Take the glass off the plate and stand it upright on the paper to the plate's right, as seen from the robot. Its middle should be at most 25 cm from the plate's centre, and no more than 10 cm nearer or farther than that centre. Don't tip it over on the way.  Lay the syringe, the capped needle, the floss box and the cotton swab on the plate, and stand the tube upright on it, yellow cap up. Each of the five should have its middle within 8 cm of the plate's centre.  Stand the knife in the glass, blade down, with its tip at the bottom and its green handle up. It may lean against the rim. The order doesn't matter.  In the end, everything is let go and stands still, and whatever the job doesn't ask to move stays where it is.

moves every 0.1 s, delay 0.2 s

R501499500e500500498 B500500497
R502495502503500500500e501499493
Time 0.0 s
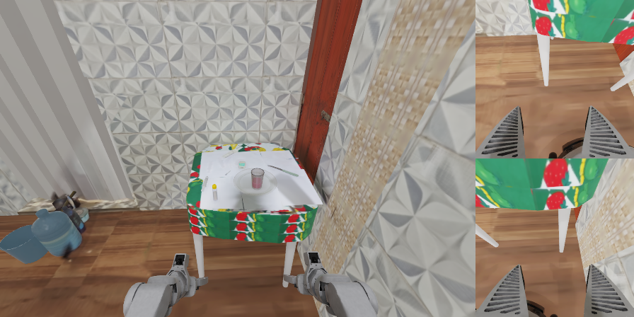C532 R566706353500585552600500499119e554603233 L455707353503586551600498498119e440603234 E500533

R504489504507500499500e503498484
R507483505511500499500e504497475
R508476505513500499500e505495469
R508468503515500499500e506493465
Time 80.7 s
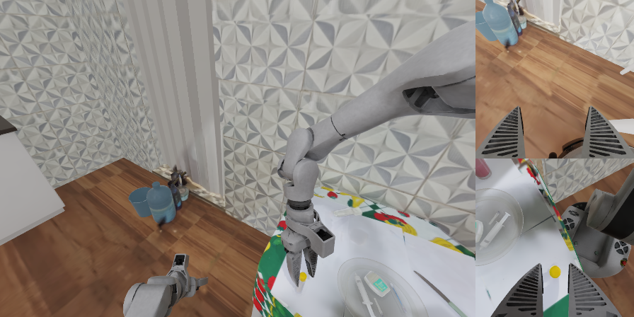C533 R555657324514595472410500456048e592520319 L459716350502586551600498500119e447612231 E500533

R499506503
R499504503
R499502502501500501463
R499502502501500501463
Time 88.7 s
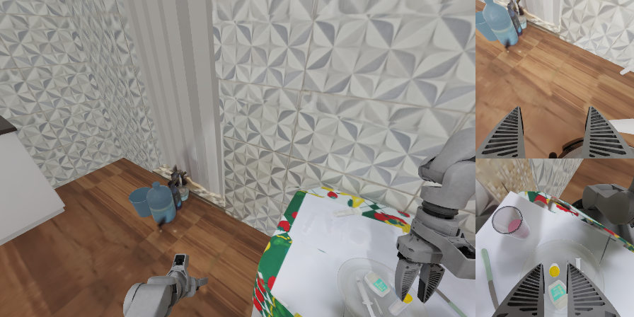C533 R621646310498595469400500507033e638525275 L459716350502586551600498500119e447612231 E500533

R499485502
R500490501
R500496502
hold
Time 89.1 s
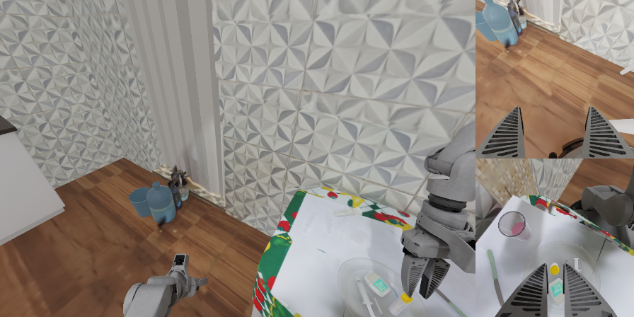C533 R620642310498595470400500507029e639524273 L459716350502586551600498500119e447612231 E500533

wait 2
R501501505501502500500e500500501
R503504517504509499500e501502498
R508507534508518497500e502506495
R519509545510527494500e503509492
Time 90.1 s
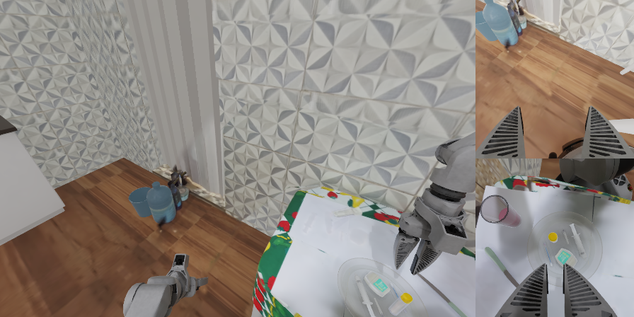C533 R631645330496599486416504554029e640528270 L459716350502586551600498500119e447612231 E500533

R549501496497546494500e502513487
R540502482494542497500e502512487
R528501477493536499500e501510489
R519501479494528500500e501507492
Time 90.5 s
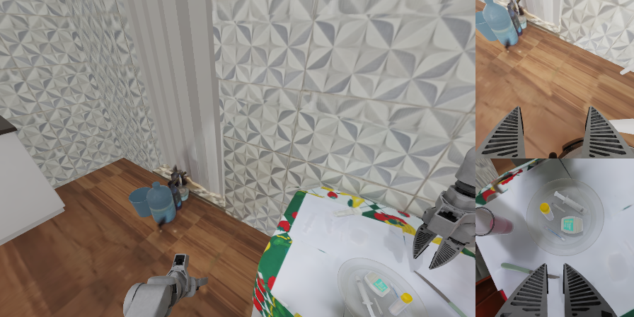C533 R649645330495599485464512593029e641532265 L459716350502586551600498500119e447612231 E500533

R510501486496517500500e500505495
R505500494498507500500e500502497
hold
R502501498
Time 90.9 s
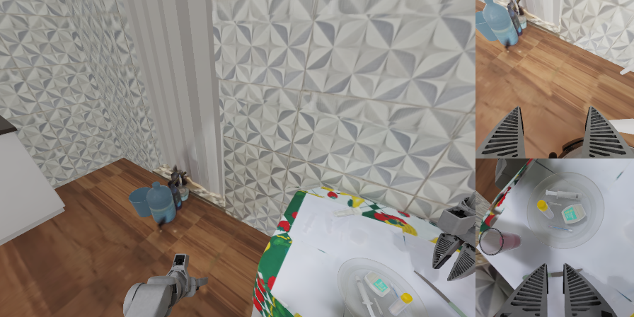C533 R654645324490598481489518598029e641535263 L459716350502586551600498500119e447612231 E500533

hold
hold
R501500500500502500500e500501498
R503502503500504499500e500502499
R506505505500508498500e500503501
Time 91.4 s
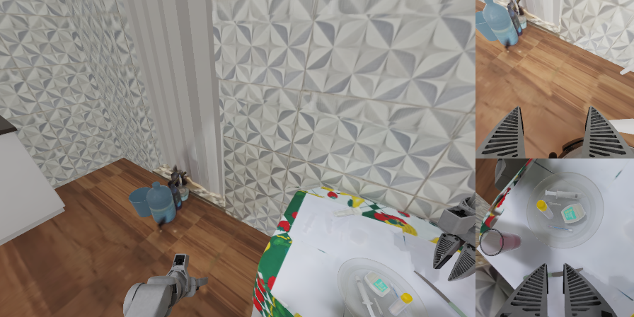C533 R654645325490598482491518598029e641535263 L459716350502586551600498500119e447612231 E500533

R508508506500512496500e500503502
R511510507500515495500e499504503
R512511509500517495500e499505505
R515514506499520494500e499506506
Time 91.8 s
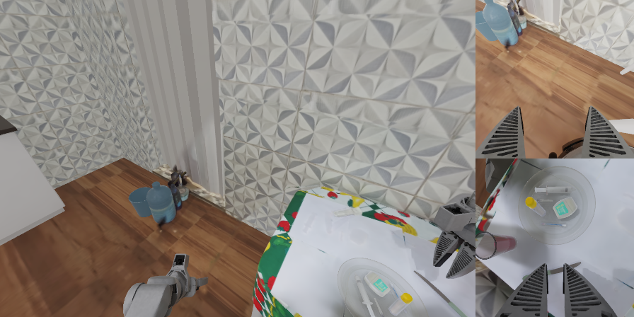C533 R657647328492598484509517598029e641537265 L459716350502586551600498500119e447612231 E500533

R518516502498522493500e499508507
R519517497498523492500e499509506
R520519491497524492500e498510505
R519518489496525492500e498511507
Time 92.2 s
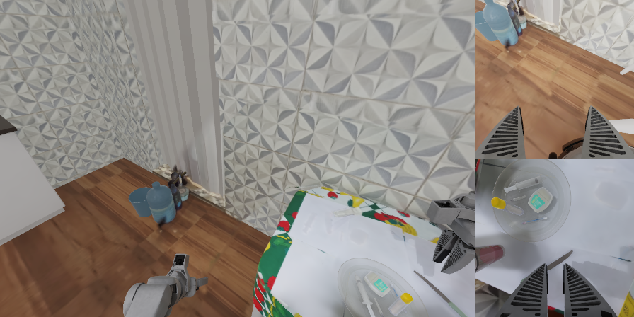C533 R664652331497599485540515591029e640540268 L459716350502586551600498500119e447612231 E500533

R519519482495525491500e498512507
R517519474494525491500e498513504
R513517471494524491500e498513503
R511517466493523492500e498513503
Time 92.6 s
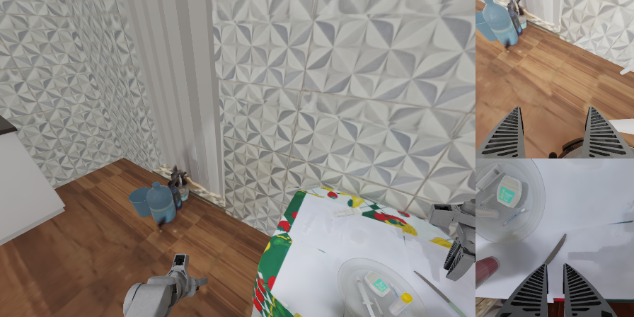C533 R671658325502598481570512570029e639544270 L459716350502586551600498500119e447612231 E500533

R508514464492522492500e498513503
R506512464492520492500e498513503
R503511464492518493500e498512501
R501508466493515494500e499510500
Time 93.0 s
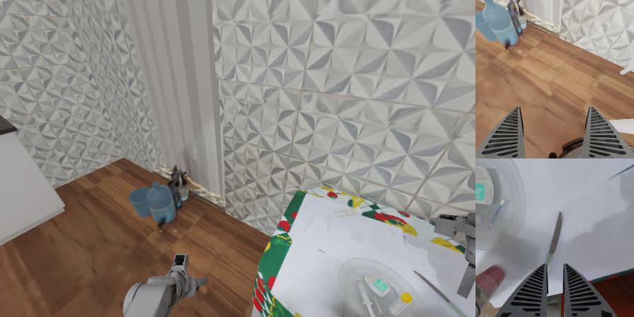C533 R673662315505596473587509548029e639548271 L459716350502586551600498500119e447612231 E500533

R500506471494512495500e499508499
R499504479496509497500e499506499
R500502486497505498500e500503499
R501501493e500501499
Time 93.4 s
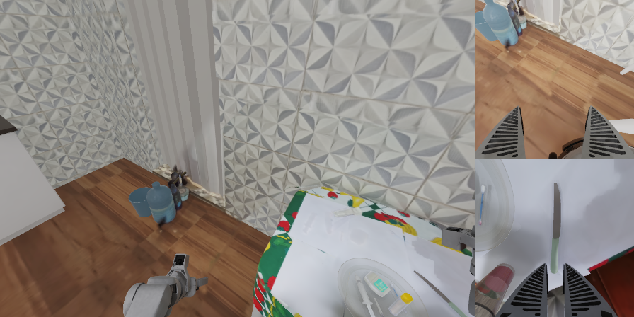C533 R673664305505593465595506531029e638551271 L459716350502586551600498500119e447612231 E500533

hold
hold
hold
hold
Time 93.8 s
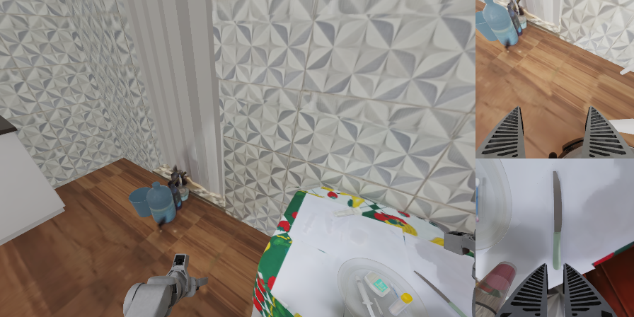C533 R673664303506593463595506530029e638552272 L459716350502586551600498500119e447612231 E500533

R500505500e499501503
R499517499500500501500e496502509
R501524500e494503515
R504518508e494502515
R503507510e497500509
R501501507
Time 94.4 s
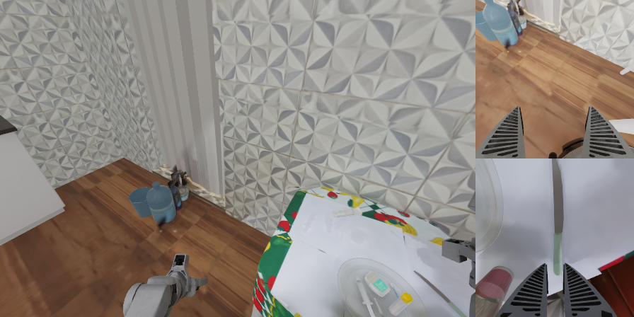C533 R673672302505593462595507529029e636553275 L459716350502586551600498500119e447612231 E500533

R500500504
R499500502
hold
hold
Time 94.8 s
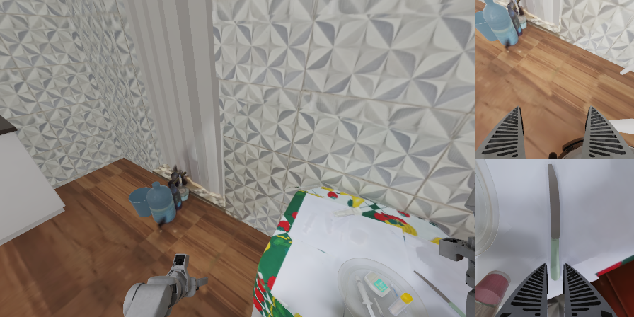C533 R673672303505593463595507529029e636553276 L459716350502586551600498500119e447612231 E500533

hold
hold
R500502500
R500503500
R500503499
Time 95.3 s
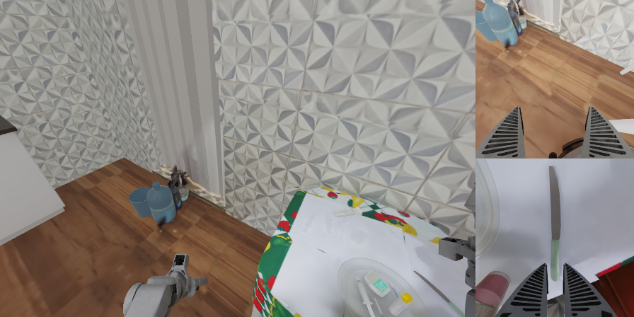C533 R673672303505593463595507530029e636553276 L459716350502586551600498500119e447612231 E500533

R499503500
R499502500
R499502500
R499502501500500499480
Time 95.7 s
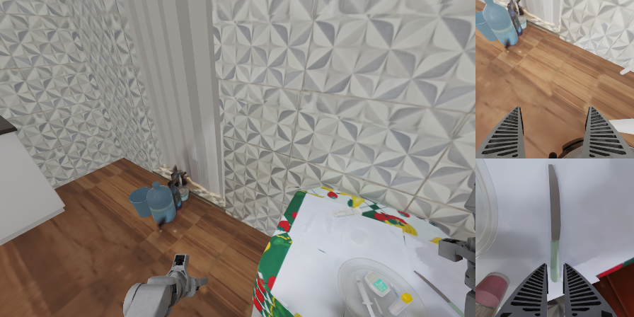C533 R673673303505593463595507530029e636553276 L459716350502586551600498500119e447612231 E500533

R499501501500500499480
R499500499500500500491
R499500499500500500494
R499500499500500500494
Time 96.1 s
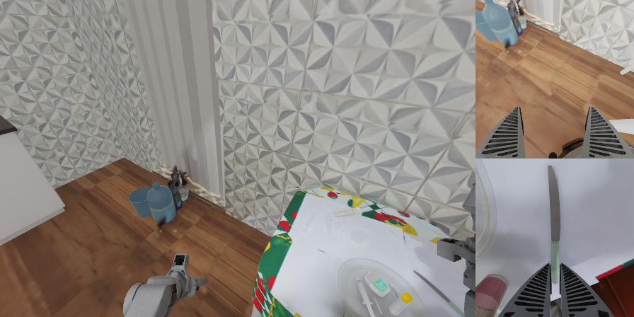C533 R673673303506593464595506530015e636553276 L459716350502586551600498500119e447612231 E500533

R500500500500500500494
R500494500
R499488500
R501484499
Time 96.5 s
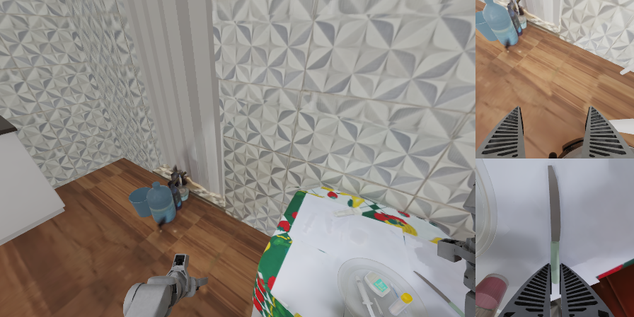C533 R673672303505593464595506530015e636552275 L459716350502586551600498500119e447612231 E500533

R501484499
R502484500e503486499
R501483500e502485500
R500487510
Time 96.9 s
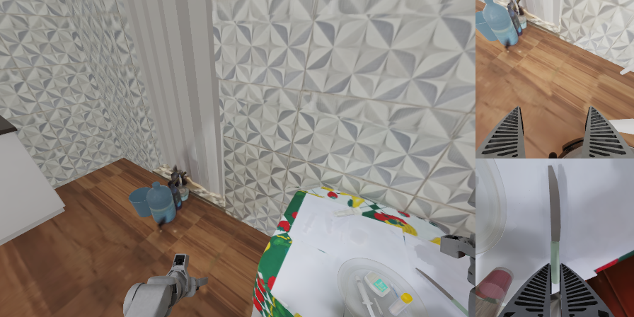C533 R673668300505592462595507530015e637550274 L459716350502586551600498500119e447612231 E500533

R500494507
R501498499
R501499498
R502499498
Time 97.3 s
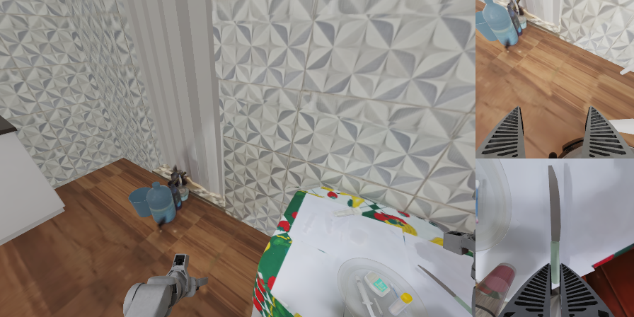C533 R673665304505593464595506530015e638547274 L459716350502586551600498500119e447612231 E500533

R502499498
R502499499
hold
hold
hold
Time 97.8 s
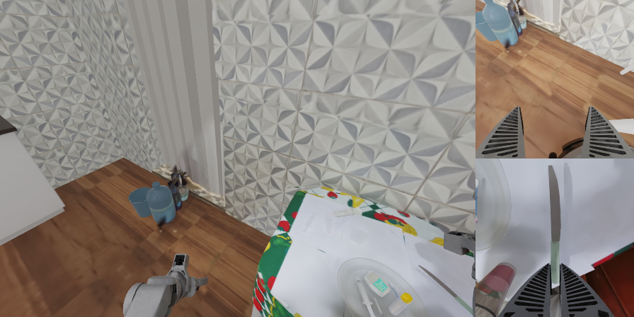C533 R673665303505593464595506530015e638547274 L459716350502586551600498500119e447612231 E500533

hold
R499501500e499501501
R498502502499497500490e499503501
R495504506499494500490e499505502
R491507507499491500504e498507501
R490509510499489499500e498510501
R489510512499487499500e498512501
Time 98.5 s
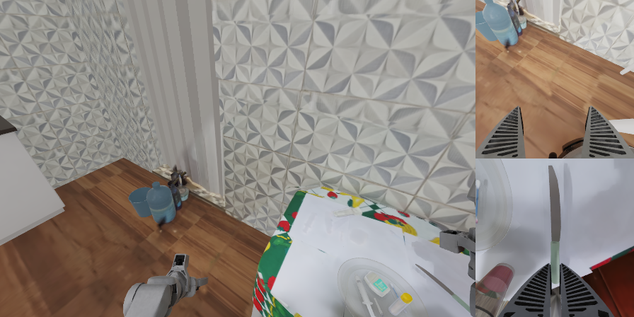C533 R672666308510593465592505539015e637549275 L459716350502586551600498500119e447612231 E500533

R488510514499486499490e498514500
R486509520500484498490e498515499
R486508523502483497504e498516497
R485506528503483496500e498516495
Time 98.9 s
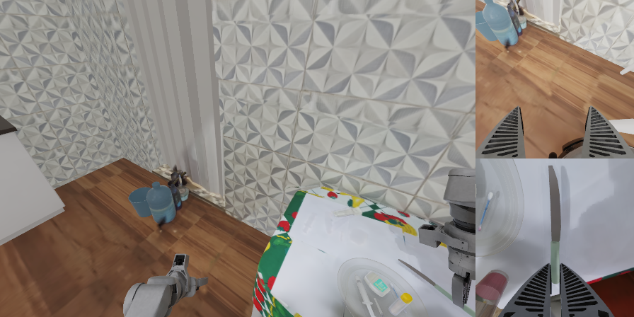C533 R668667317519593469583502555015e636553275 L459716350502586551600498500119e447612231 E500533

R486501532505483495500e498516495
R484497537507483495490e499515493
R484492540509483494490e499515492
R484486541510484494504e499514491
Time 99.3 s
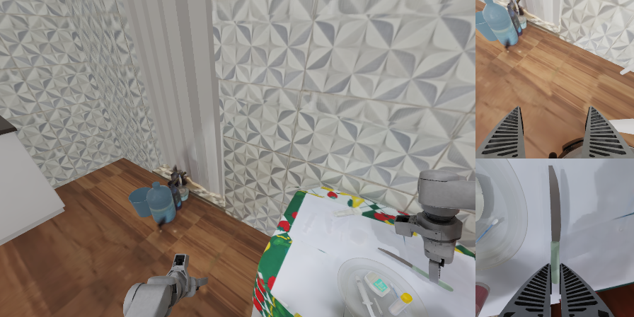C533 R663665335532594485567489574015e635559274 L459716350502586551600498500119e447612231 E500533

R483480541511486494500e499513490
R484474541513487493500e499512490
R484469538514489493490e500511489
R484464534514490493490e500509489
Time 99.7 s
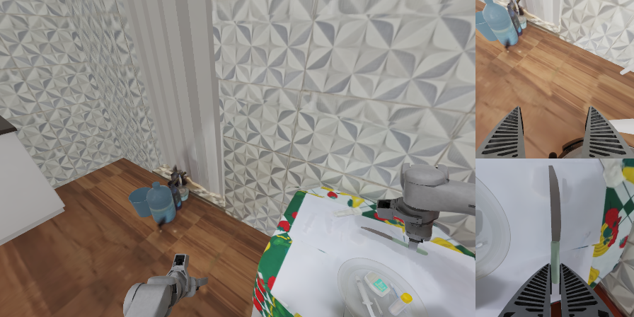C533 R656651359543589515546464581015e635564271 L459716350502586551600498500119e447612231 E500533

R484462530513491494504e500508490
R485461526512492494500e501506490
R487463521512494495500e501505491
R488465517511495496490e501504491
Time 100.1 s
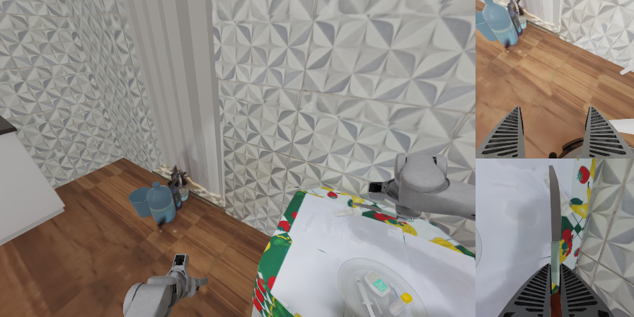C533 R651635372548580536533446577015e635566268 L459716350502586551600498500119e447612231 E500533

R491472511509496496490e501503492
R493481506506497497504e501502494
R496489503503498499500e501501496
R498496500e500500498
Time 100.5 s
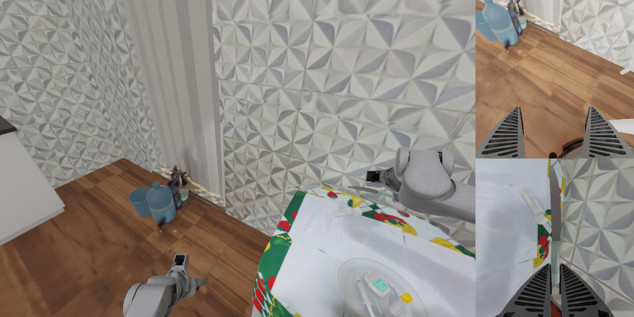C533 R647622379549572550526433570015e636567265 L459716350502586551600498500119e447612231 E500533

R499501499499499500490
hold
R499500500500500500504
hold
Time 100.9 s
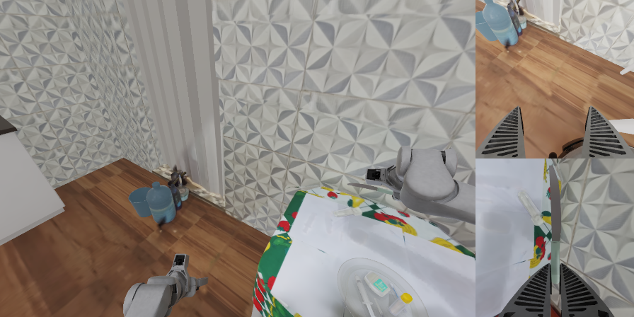C533 R647621379549571551526433570015e636568265 L459716350502586551600498500119e447612231 E500533

R499501501500499499500e499502499
R495502505502498499490e498506499
R489506510503496498490e495513497
R483509513505494497504e491520495
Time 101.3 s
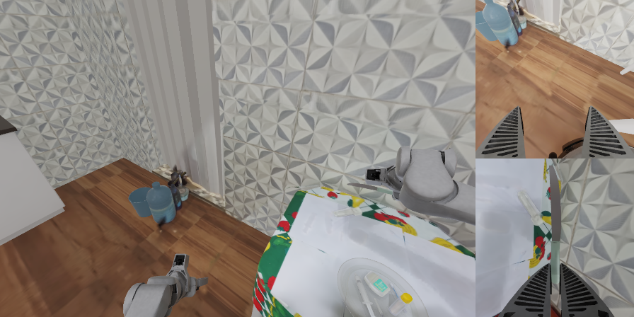C533 R646621380549570552525432569015e635569264 L459716350502586551600498500119e447612231 E500533

R478513514506493497500e488527492
R475517512507493497500e485532487
R474518508509493497490e481536481
R476519502510494497490e478539473
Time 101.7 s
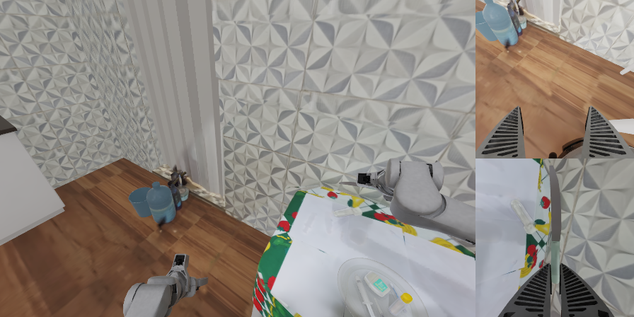C533 R638622387547560565514422561015e630580260 L459716350502586551600498500119e447612231 E500533

R480522493509496496504e474540466
R487521483509498495500e471539458
R498518473509500494500e468535449
R509518459508502493490e466529440
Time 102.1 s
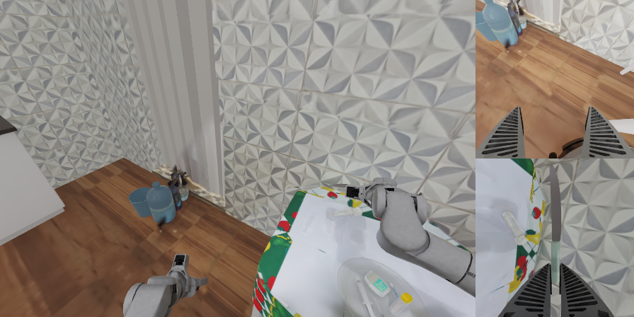C533 R634624386548544576505412547015e620593246 L459716350502586551600498500119e447612231 E500533

R519518446506505490490e463522433
R527516433504506487504e461513429
R534511423502507484500e460503425
R537507413498508481500e459493424
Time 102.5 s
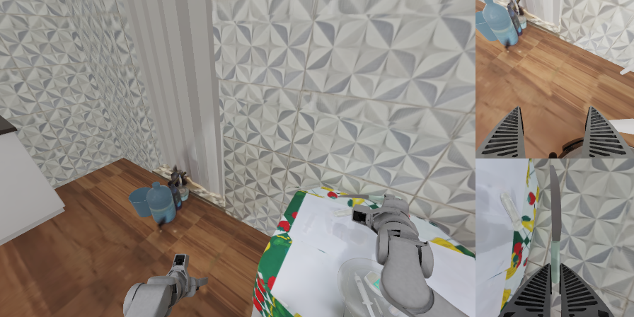C533 R644624366560524577492407536015e606600222 L459716350502586551600498500119e447612231 E500533

R536503407495507479490e459483426
R532497405492506477490e460474428
R527494405488504476504e461466433
R520491411486502476500e462460440
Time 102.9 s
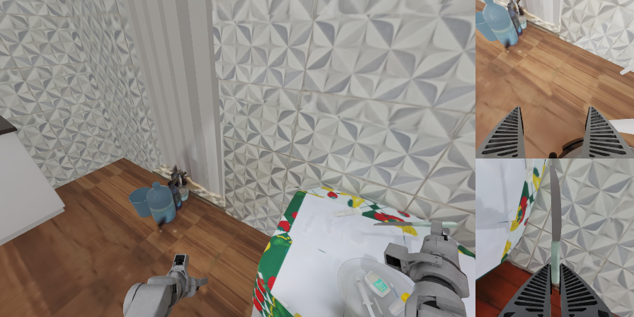C533 R658619336570507571469413539015e594596198 L459716350502586551600498500119e447612231 E500533

R512490418484500476500e464456448
R506490427482499478500e467455456
R502492435481498480490e470455463
R498494445481496482490e474458471
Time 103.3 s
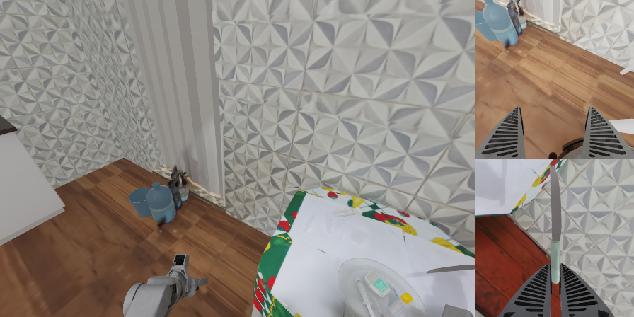C533 R664612305571495570442438554015e581582178 L459716350502586551600498500119e447612231 E500533

R496497455483496485504e477463478
R496500464485497489500e482469484
R496501474489498492500e487477489
R497501484493498496500e492486494
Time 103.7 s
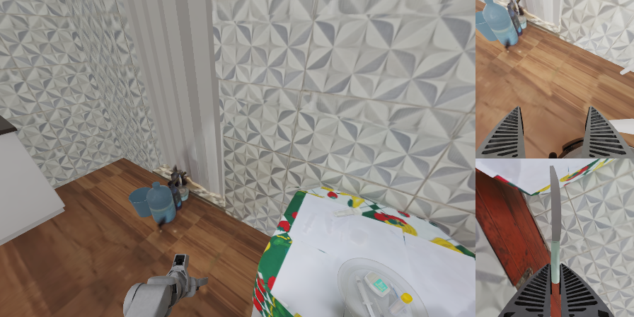C533 R663609288566496575428466561015e572568168 L459716350502586551600498500119e447612231 E500533

R498500493497499498500e496493497
R499501498
hold
hold
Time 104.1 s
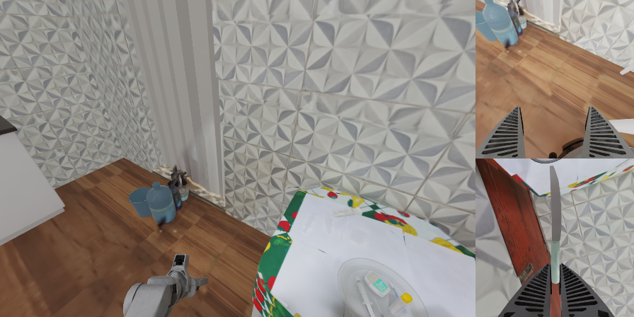C533 R663609284565497576426472562015e570564166 L459716350502586551600498500119e447612231 E500533

hold
hold
hold
hold
hold
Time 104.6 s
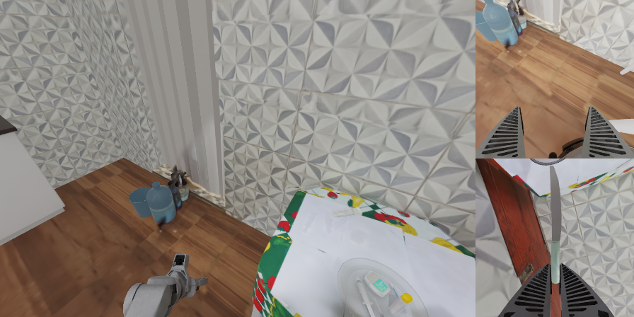C533 R662609284565497576426472562015e569564166 L459716350502586551600498500119e447612231 E500533

R499505500
R498510499
R497512500500500500490
R496512500500500500504
R496512500
R497512500
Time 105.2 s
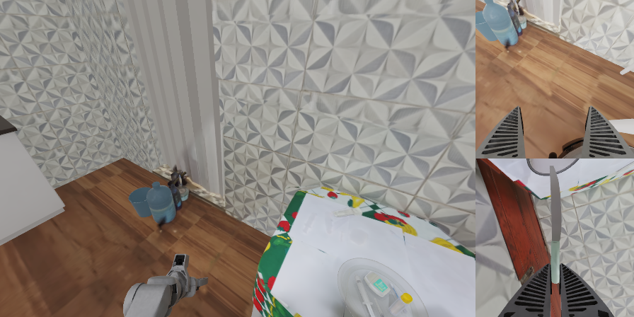C533 R661614284565498576426472562015e569567168 L459716350502586551600498500119e447612231 E500533

R497513500
R497513500
R497512500500500500490
R497512500
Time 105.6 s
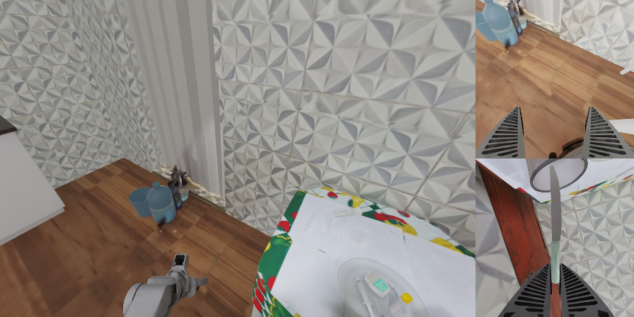C533 R660620283565498576426472562015e568571169 L459716350502586551600498500119e447612231 E500533

R496512500500499500504
R496513500
R497513499
R498513499
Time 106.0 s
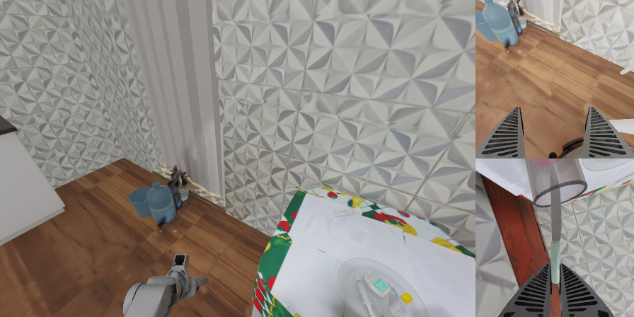C533 R658625284564498577426473561015e567574171 L459716350502586551600498500119e447612231 E500533

R498513499
R498513499
R498513499
R499513499
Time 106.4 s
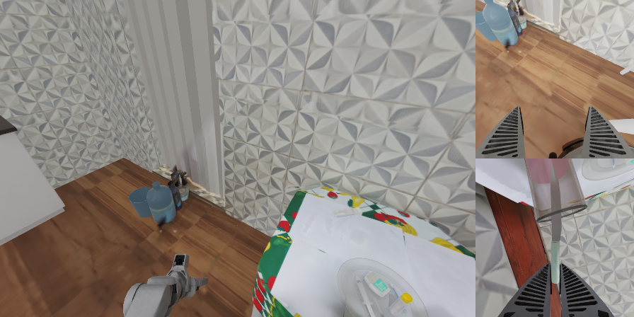C533 R657630283564498577425473561015e566577174 L459716350502586551600498500119e447612231 E500533

R499513499
R498513498
R499510498
R500506499
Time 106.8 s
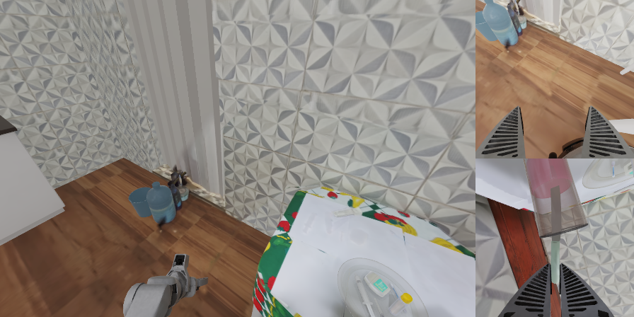C533 R656635283564498577425473561015e565580176 L459716350502586551600498500119e447612231 E500533

R500503499
R500503499
R500503499500501501536
R500503499500501501536
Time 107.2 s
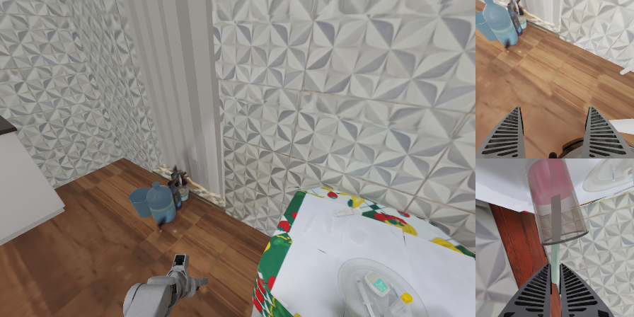C533 R656636283564497577425473561015e565582177 L459716350502586551600498500119e447612231 E500533

R500503499500500501522
R500502500
hold
hold
